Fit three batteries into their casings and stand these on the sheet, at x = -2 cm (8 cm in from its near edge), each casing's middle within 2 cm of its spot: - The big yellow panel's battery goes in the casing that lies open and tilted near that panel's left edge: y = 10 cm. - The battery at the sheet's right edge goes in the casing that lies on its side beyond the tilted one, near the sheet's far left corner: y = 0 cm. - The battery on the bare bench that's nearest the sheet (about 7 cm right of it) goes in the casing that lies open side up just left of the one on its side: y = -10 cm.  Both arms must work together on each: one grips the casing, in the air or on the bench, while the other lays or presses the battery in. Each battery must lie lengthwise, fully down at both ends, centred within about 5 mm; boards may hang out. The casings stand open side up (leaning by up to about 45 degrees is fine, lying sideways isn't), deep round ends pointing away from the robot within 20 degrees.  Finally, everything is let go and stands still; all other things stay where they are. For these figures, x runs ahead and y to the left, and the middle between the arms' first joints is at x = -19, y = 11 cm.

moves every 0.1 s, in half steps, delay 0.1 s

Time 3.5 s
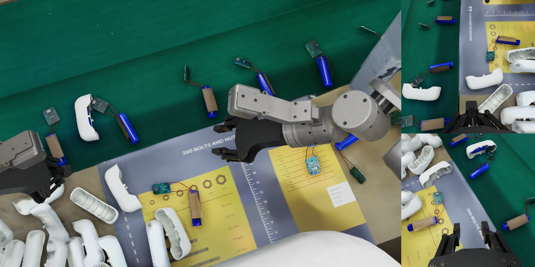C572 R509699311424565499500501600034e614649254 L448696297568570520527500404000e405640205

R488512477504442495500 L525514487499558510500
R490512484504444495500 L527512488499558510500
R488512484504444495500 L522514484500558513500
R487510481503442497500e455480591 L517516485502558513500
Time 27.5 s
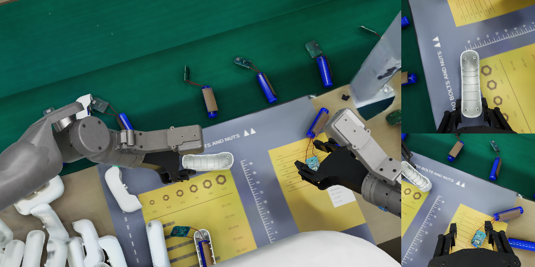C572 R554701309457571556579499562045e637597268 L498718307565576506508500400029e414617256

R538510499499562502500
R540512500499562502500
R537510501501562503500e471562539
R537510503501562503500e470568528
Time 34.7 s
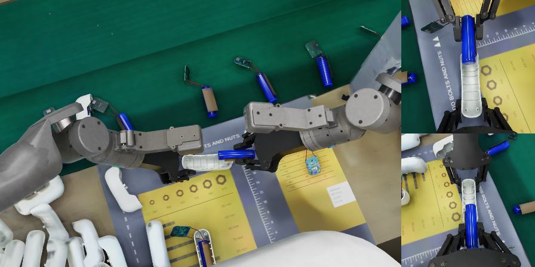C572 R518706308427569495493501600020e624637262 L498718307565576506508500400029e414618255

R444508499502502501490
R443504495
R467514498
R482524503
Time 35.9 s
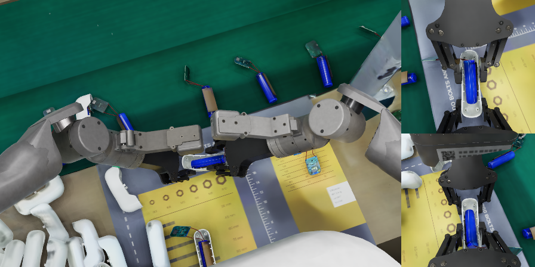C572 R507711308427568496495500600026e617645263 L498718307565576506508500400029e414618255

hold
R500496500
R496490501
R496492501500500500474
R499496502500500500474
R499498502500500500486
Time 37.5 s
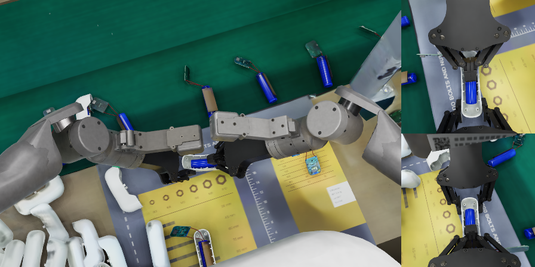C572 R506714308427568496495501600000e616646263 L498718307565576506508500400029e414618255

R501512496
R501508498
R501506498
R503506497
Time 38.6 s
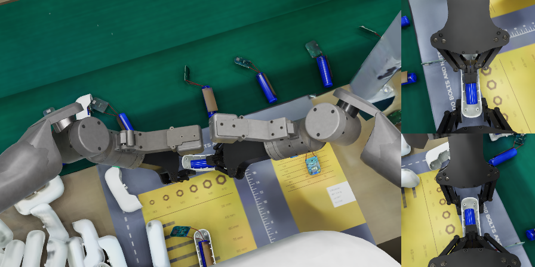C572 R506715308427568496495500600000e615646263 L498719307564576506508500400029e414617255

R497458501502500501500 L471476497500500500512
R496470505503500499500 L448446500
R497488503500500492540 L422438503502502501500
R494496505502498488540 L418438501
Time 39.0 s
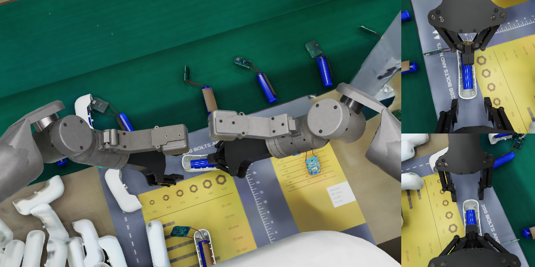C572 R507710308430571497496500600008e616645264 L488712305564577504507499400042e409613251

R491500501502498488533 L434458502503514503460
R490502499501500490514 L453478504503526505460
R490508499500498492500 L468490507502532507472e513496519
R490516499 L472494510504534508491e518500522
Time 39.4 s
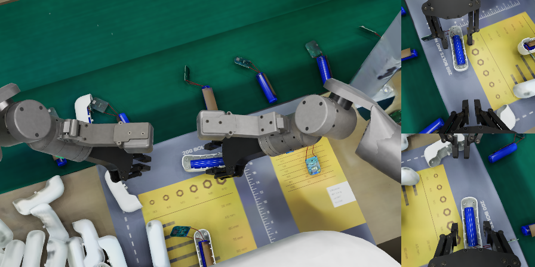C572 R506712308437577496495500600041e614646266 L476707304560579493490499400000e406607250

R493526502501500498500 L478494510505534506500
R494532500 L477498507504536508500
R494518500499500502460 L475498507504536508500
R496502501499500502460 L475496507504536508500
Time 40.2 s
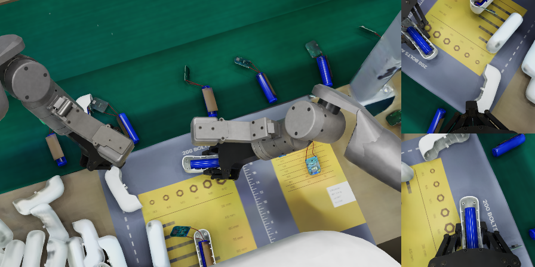C572 R506717308438578496495500600029e612647267 L466708303543585470443500418000e415606259

R516442497502488501490 L475496507506536506500e528478525
R524456489500476500490 L477496505507538504500e530474526
R538474487502464501490 L473496506508538507500
R544488480502454501490 L473498506508536507500
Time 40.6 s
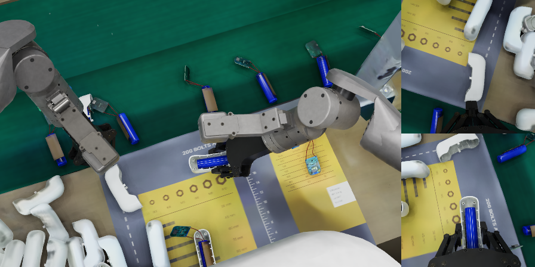C572 R510707304438577486478500598029e616641270 L459708303528589463421500439000e419603264

R552498481501452498490 L490496505506520502500
R552496483500452500490 L503496505
R550496482502452501490 L505496506e510488507
R550496482502452501490 L503496503e510486509
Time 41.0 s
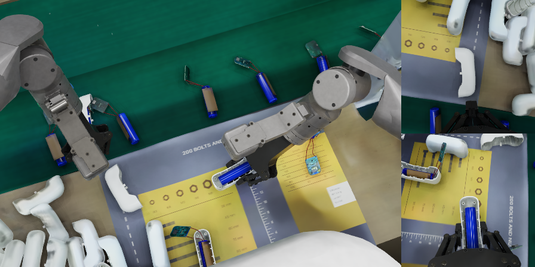C572 R520707299446577467448501586029e618636275 L457708303524590463416500446000e421602265

R548494480502450501490e496472539 L503496505
R550496482502452501490e496468541 L503496503
R552494483501452498490 L504498501
R550494480501450498490
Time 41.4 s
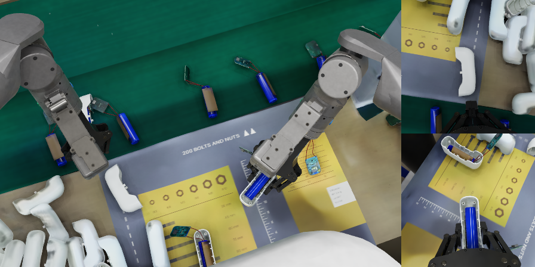C572 R531707294461577450421500561029e617631282 L457708304523590463416500446000e422601265

R546496481502450501490
R552496483502450501490
R552494483502450501490
R552494481501450498490
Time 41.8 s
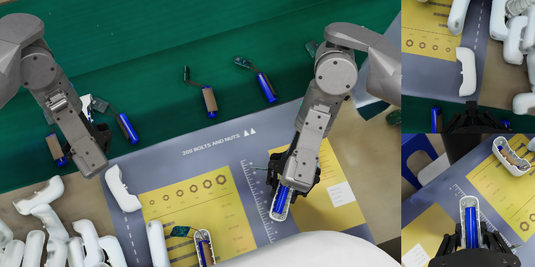C572 R541707289481577439404499529029e614624290 L457708304524590463416500446000e422601265

R548498480501452498490
R542502480502454501490
R531518476502460501490
R520534471500466500490e470498522
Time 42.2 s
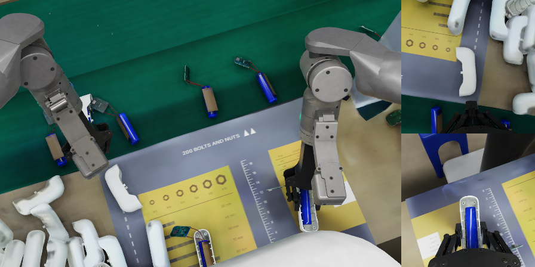C572 R552708284505578438400500492029e610617297 L457708304524590463416500446000e422601266

R510538469498476499490e468500523
R507538479500482500490
R502528488500490500490
R499518491
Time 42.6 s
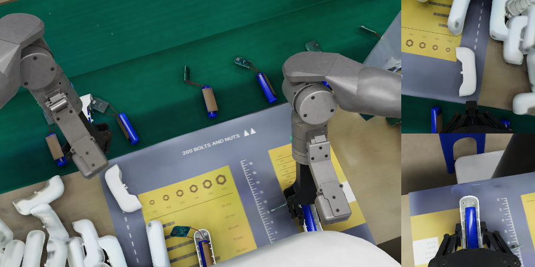C572 R554715280513578439402500479029e605618300 L457708304524590463416500446000e422601266

R499508497e488488513
Re490484512
R501496503
R498496499
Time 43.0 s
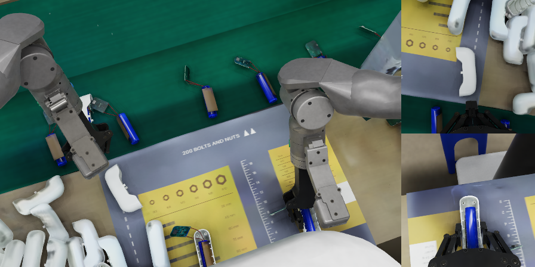C572 R554717279514578439402501478029e603617302 L457708304524590463416500446000e422601266

R496498499
hold
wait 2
R500500500500500500514 L539508477496500499500
R500500500500500500512 L577518455495500496500
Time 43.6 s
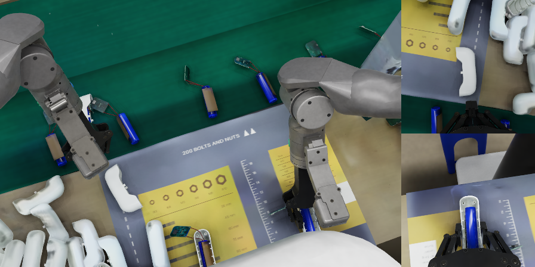C572 R554717279514578439402501478029e603617302 L459708303524590463416500445000e422601266

R500500500500500500510 L576524453495502496500
Re486476517 L551528464
R498462506e494450519 L526534479
R502424520 L511536485
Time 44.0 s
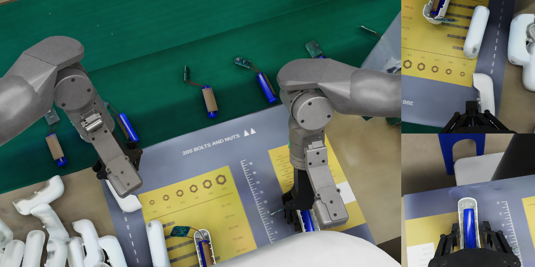C572 R553714278514577438402500478039e603613303 L472713296525589461416501446000e423603266

R492428525504514501500 L490524484
R489446522504528501500 L480508485e478512485
R485470522502546501500e533452487 L472502483e471510478
R480486525504560501500e538460480 L476500484
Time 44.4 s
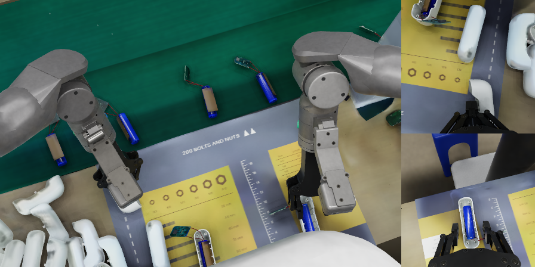C572 R551703282505578437400500492039e608606302 L469716293525589461415500447000e422605265

R487496527505564497500 L476500484
R484498524504566499500 L476500484
R480498523504566499500 L471500485
R480498523503566499500 L471500485
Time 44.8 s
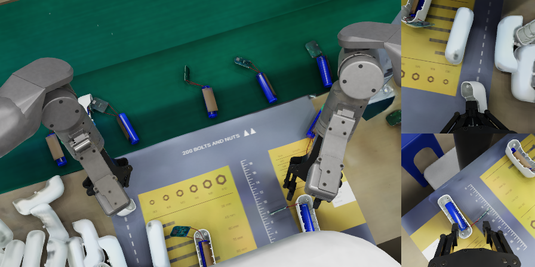C572 R547702287478580444407500538039e618600295 L465716290525588461416500446000e418605262

R480498523502564501500 L471502485
R481500521503564499500 L472502483
R481498521503566499500 L479480500
R481498521503566499500 L486458517e490486493
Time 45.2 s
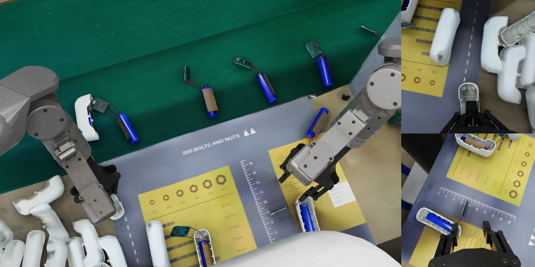C572 R542701293453581465440500580039e627599285 L459715287525588460416500446000e415603260

R483500522501564496500 L481462540500500500540e501492503
R483500520501564496500 L472478550501498498540
R487500521501564498500 L463488558502498501531
R494500519500564500500 L464490556502498501512
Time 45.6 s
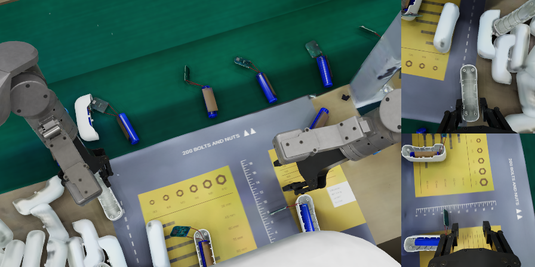C572 R538700299444582491484500599039e633597276 L454709295525588460416500446038e415602260

R504504522501564503500 L480494536
R510506520501562503500 L492500512e513494511
R524512518499562504500 Le510490509
R528512519500564506500 L494500500
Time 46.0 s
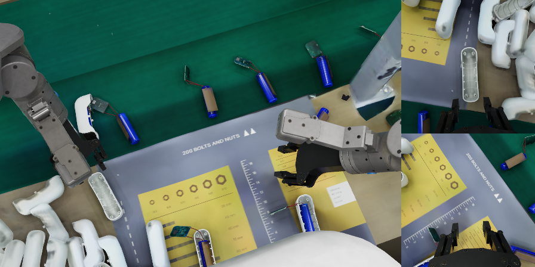C572 R538700305442580516525499597039e636596271 L452709300526588461416501446040e418602262

R534514519502564507500
R533514517503562505500
R534514517503564503500
R529512515505562506500
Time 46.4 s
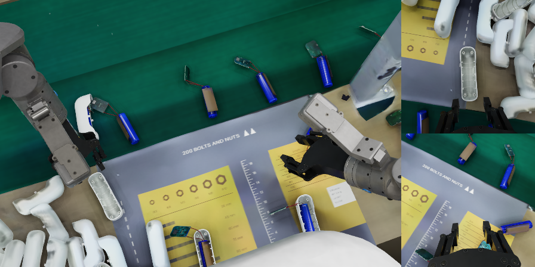C572 R545701312455575548572499569039e635598272 L452708300526588461416501446040e418602263

R529514513505562504500
R532516512504562501500e473556538
R528516511504560501500e468568534
R528516511504562501500
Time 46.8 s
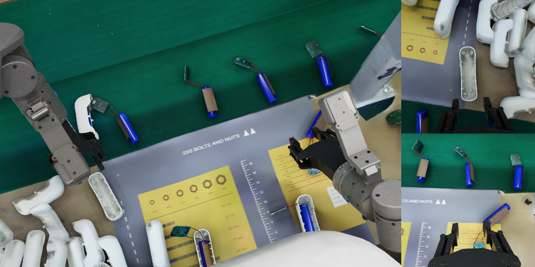C572 R551702318479570568596500529039e629608279 L451708300526588461416500446040e418602263

R526520512504560501500
R520520517504556499500
R523524520499548504500
R528518505499536496500
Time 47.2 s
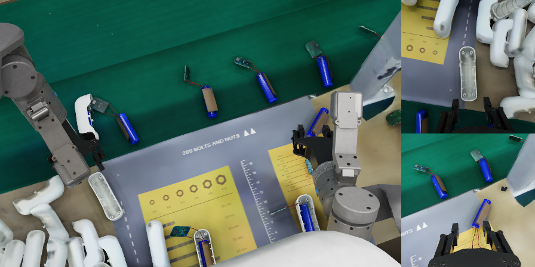C572 R555705323505569572599504490039e623624280 L451708300526588461416500446040e418602263

R510508495501516490500e511648277
R518518491499534489500e438700191
R548530500497558491500e366704173
R598550501490582486500e309674188
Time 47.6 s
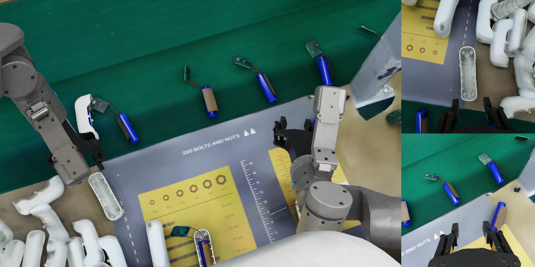C572 R545702325503565576599508489039e618640262 L451708300526588461416500446040e418602263

R628562492485582483500e317614256
R610568470479564487500e350558344
R539540470486528498500
R498504493
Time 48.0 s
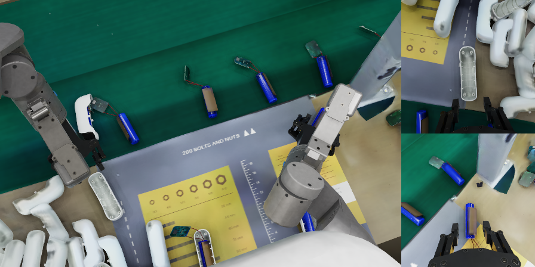C572 R560710326536568564587500451039e593661226 L451708300526588461416500446040e418602263

R495500496
R494500498
R494500498
R492500498
R492498498
R496498499
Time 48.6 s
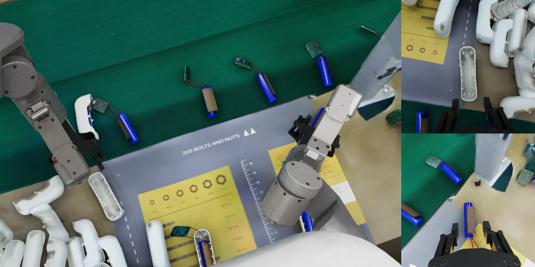C572 R560710325536568563587500450039e591661225 L451708300526588461416500446040e418602263

hold
hold
R506520514500504500494 L508522496500504500500
R512538529500508500494 L514542490500506500500
R511538524500508500500e456510493 L513544485
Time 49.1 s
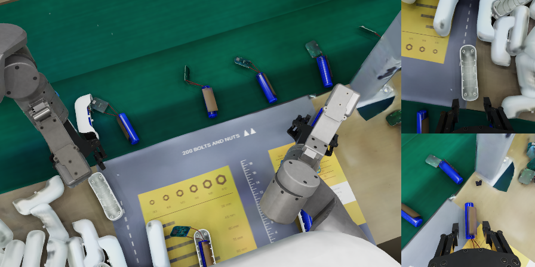C572 R560713327538568563586499449036e590662226 L452711300525589461415501447040e419603263

R508530513e459506479 L506534487
R506528500 L503530490
R509522499 L504530489
R504510499500500500466 L502520492497500501460
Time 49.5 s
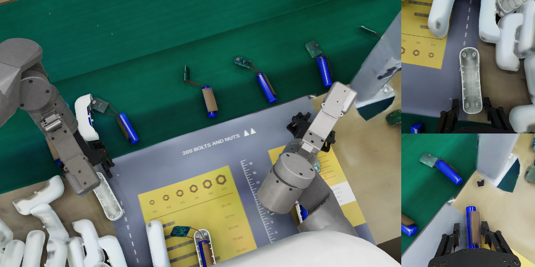C572 R561719330539568562585500447034e584663225 L454718298525589461415501448040e421607264

R502502501500500500466e492500491 L499508496497500501461
R502500501500500500478e490500491 L501502498500500500473e495508494
R503502497500502500482 L501502498500500500473
R505502497500502500482 L501502498500500500473
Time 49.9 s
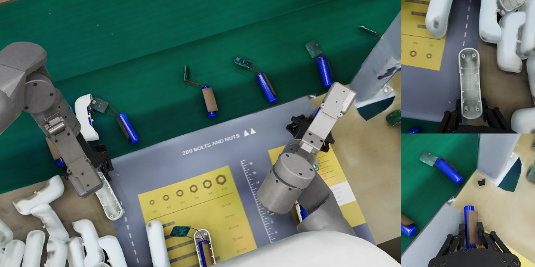C572 R561719330539568562585500447019e583663224 L454719297524588460414500448028e421609264

R504502499500500500482
R500472494 L498470499
R497440491 L497436503
R488432490501494503490 L513436512500486500490
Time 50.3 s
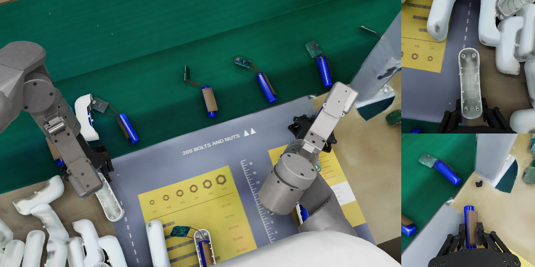C572 R562715329539568562585499447019e583663223 L454716297524588459414500448028e420607263

R485442489501488503490e494490467 L531454516503474499490
R481462486500472500490e518482457 L554478515503460499490
R478478485499460502490 L570492516500450500490
R481490481500450500490 L578498512500448500490
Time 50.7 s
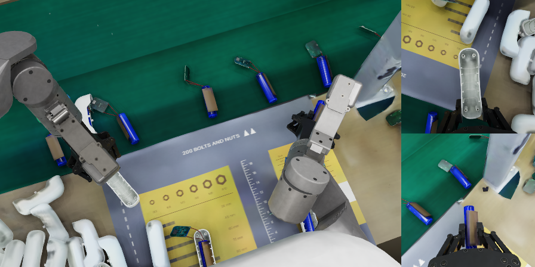C572 R557705327525568568594501465019e589659218 L464709300534588469433500425028e416601261

R478496483501446498490 L577498514501446498490
R479502481499444496490e597450497 L578498512501446498490
R476502482499442497490e594444508 L580500513501448498490
R479500481501444498490 L581500509499448497490
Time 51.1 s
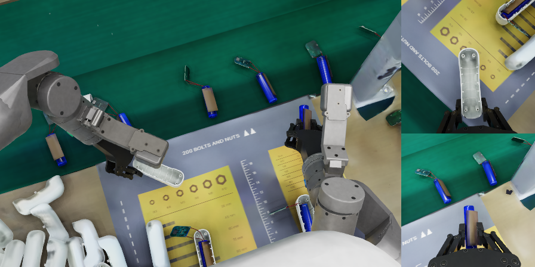C572 R551704324499568573600501500019e606651217 L478709304543589484465500407028e415601260

R480500483501444498490 L581500509499446497490
R478500483501442498490 L573506508500454500490
R480498485501442496490 L565514506501462498490
R480502485501444496490 L548530500499480497490e509554497
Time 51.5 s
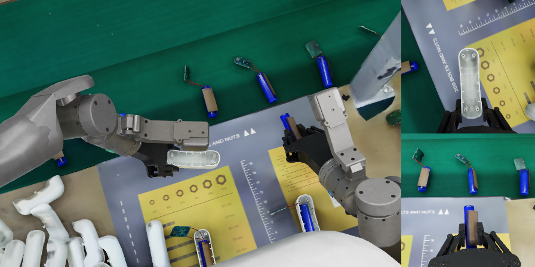C572 R544704320465568564588501547019e626636227 L494711308546589504505501400028e415607260

R479502487503444499490 L529546494499494497490e515554498
R479502487503444499490 L515538498
R481502488501444496490 L506526500
R478500489503442497490 L503512503500500500514
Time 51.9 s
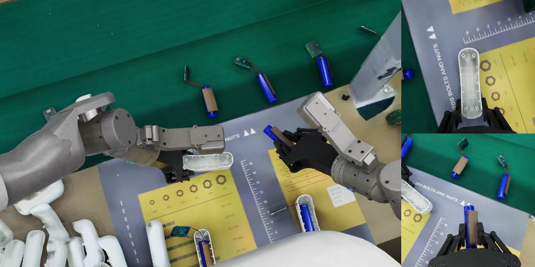C572 R538705315442568544562501579019e634626241 L497719307547588504508500400028e417614260

R476500490503442499490 L502502501500500500509
R476500490503444499490 L501500498500500487507
R475498492503444499490 L502498501501500475500
R475498492502446501490 L495500503502498473500
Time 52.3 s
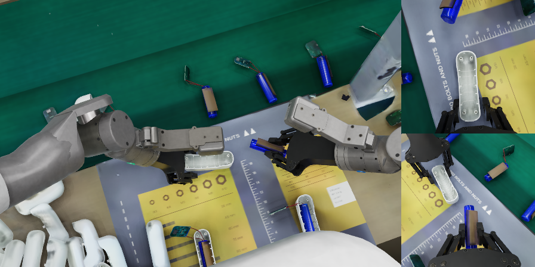C572 R533705311429568516523501597019e635623254 L498719307554584504508500400037e417616258

R475496499502448501490 L497498501503500471500
R479496502502462501490 L497498501501500484500
R483494507504476501490 L495502503
R491498501502488501490 L501496503500500500464
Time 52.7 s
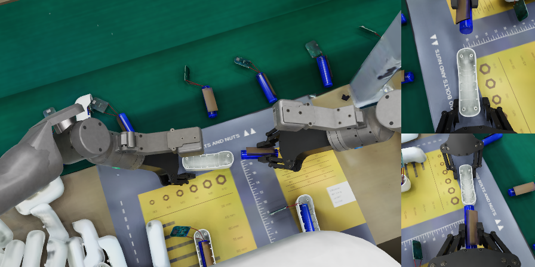C572 R529705309427568495493501600019e631627261 L498719307564577505508500400037e414619255

R495498503 L501496503500500500464
L501496503501500498473
L502496501501500498473
L500498500500500500473
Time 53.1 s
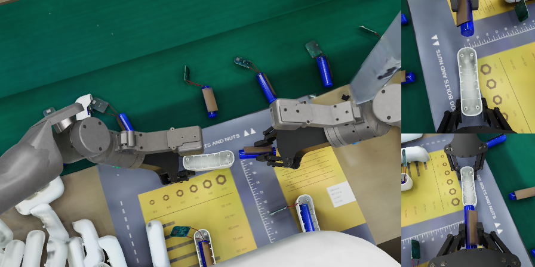C572 R529704310427568494492500600019e630628262 L498719307564577505508500400028e414619255

hold
hold
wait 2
R471504497
R440506496
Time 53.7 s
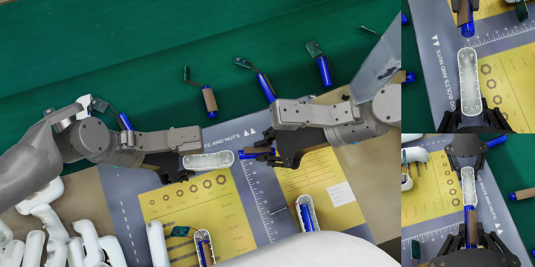C572 R527705310428569494492500600019e629630262 L498719307564577505508500400028e414619255

R422502494
R450496499
R452500500
R442508498502498501490
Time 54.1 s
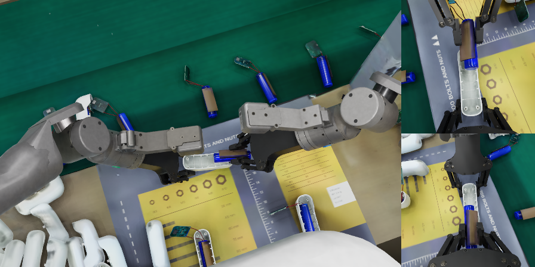C572 R516706309428569494492500600019e623638264 L498719307564577505508500400028e414619255

R439504495
R462512501
R479522502
R489524501
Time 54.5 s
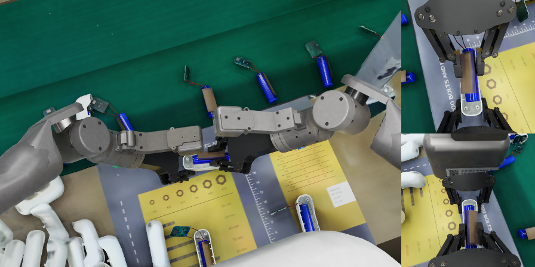C572 R507709308427568493491500600019e618643266 L498719307564577505508500400028e414619255

R494518500
R499510502500500500514
R500504500500500500507
R499500502500500500505
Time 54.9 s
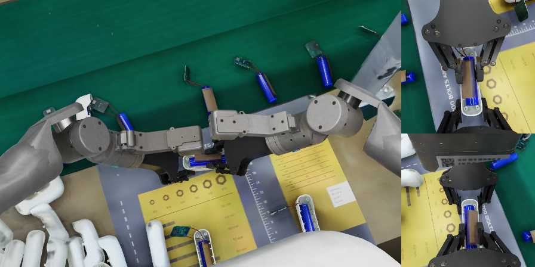C572 R506712308427568493491500600026e616644266 L498719307564577505508500400028e414619255

hold
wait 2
R503496499
R503490499
R502492501500500500474
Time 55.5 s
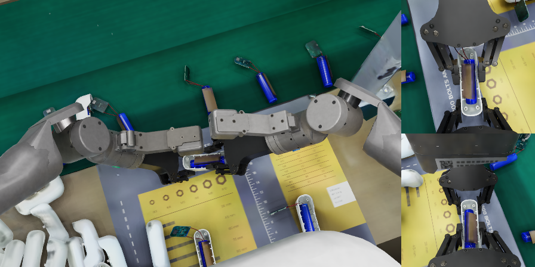C572 R506711308427568493490500600026e616644266 L498719307564577505508500400028e414619255

R502496501500500500474
R502500501500500500485
hold
hold
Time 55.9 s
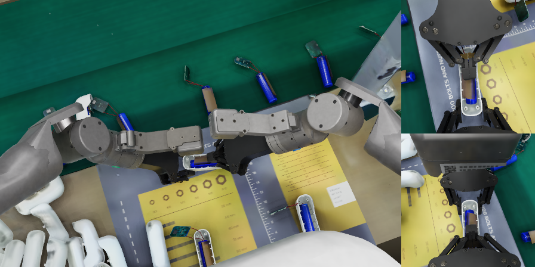C572 R506710308427568493490500600000e616644266 L498719307564577505508500400028e414619255

hold
R502506501
R500512500
R501516498
R499518496
R501514498
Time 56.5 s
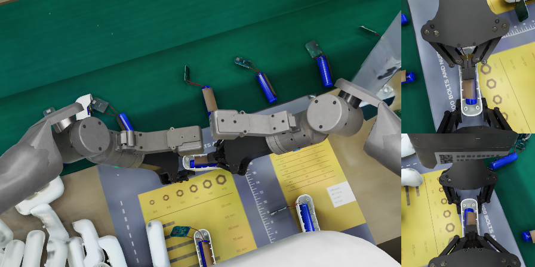C572 R506713308427568493490500600000e616644266 L498719307564577505508500400028e414619255

R501514498
R499514497
R501514498
R503512499
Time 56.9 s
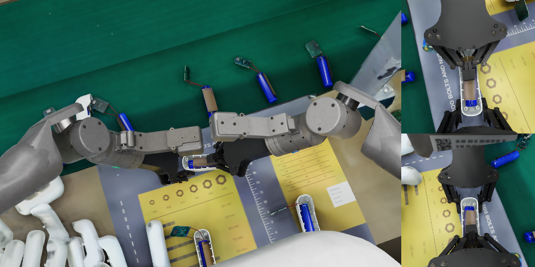C572 R506714308426567493490500599000e615645265 L498719307564577505508500400028e414619254

R503508499
R503508499
R504508499
R504508499
R503508499
R503508499
R504508499
R504508499
R504506499
R506508500
R509508499
R509508499
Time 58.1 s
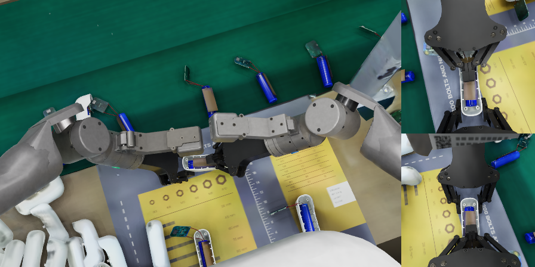C572 R506714308426567493490499599000e615645265 L498719307564577505508500400028e414619254

R511508499
R513510500
R515510500
R513510500
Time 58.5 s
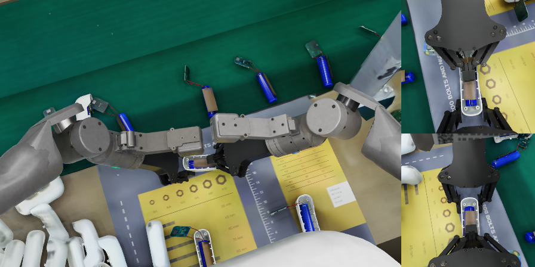C572 R506714308426567493490499599000e616645265 L498719307564577505508500400028e414619254

R511510499
R510510501
R510510501
R510510501
R510510501
R510510501
R510510501
R510488501 L500500500500500500515
R508466500 L500500500500500500515
R497464501 L476480497500500500513
